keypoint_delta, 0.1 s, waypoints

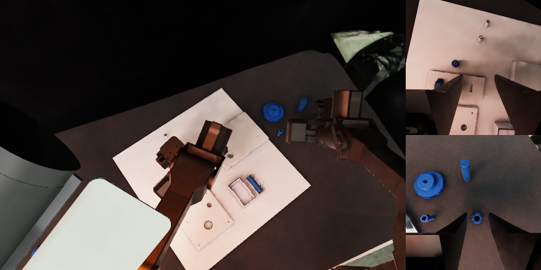R 302 729 347, 2 85 52, 100 0 -5, 32. L -43 708 235, -19 90 38, 70 -14 70, 47. Camera 778, 0 91 42, 100 1 0

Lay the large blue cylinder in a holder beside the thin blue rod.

R500500500504500500495500500 L392495485485504497488500481
